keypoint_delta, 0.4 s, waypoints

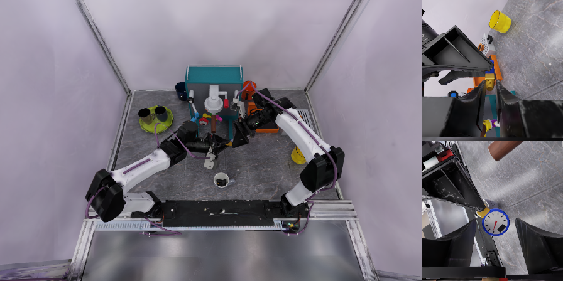R 95 724 415, -78 62 -10, 32 53 79, 68. L 55 718 394, 96 27 1, -22 83 -51, 15. Camera 951, -1 87 50, 100 1 0

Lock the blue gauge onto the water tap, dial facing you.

R501499500497495495498501502 L498499499503486508497510493
